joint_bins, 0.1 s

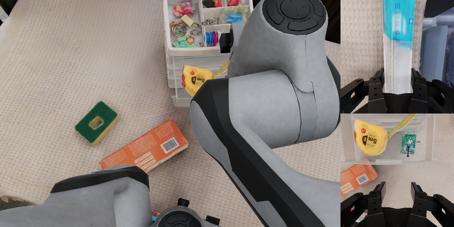R joints 28 -20 -6 -149 -4 132 -37, 395 -96 231, 5 1 -100, 28 -96 1, 44. L joints -18 -1 -48 -172 2 172 -20, 123 -31 28, 2 0 -100, -100 6 -1, 42. Camera 131 -15 843, 33 7 -94, 22 -98 0

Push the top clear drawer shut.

128 128 128 128 128 128 128 132 128 128 128 128 130 128 127 6
